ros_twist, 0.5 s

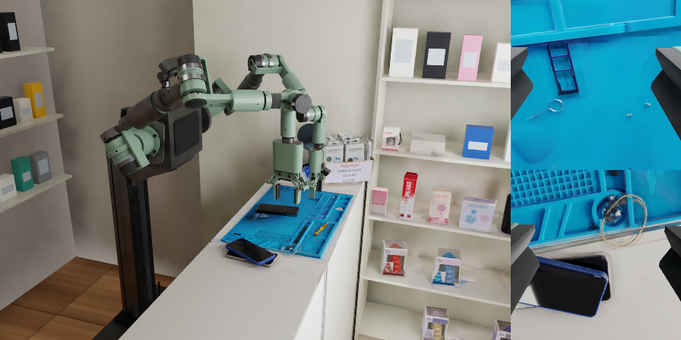R 532 -267 170, 1 -1 -100, 98 -20 1, 60. L 542 118 41, -1 -1 -100, -15 -99 1, 60. Camera 937 -1676 804, -32 88 -34, 94 34 0

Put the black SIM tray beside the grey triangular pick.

right_twist: {linear: {x: 0.000, y: 0.000, z: 0.000}, angular: {x: 0.00, y: 0.00, z: 0.00}}
right_gripper: {position: 0.062}
left_twist: {linear: {x: -0.013, y: 0.031, z: 0.006}, angular: {x: 0.01, y: 0.01, z: 0.32}}
left_gripper: {position: 0.062}
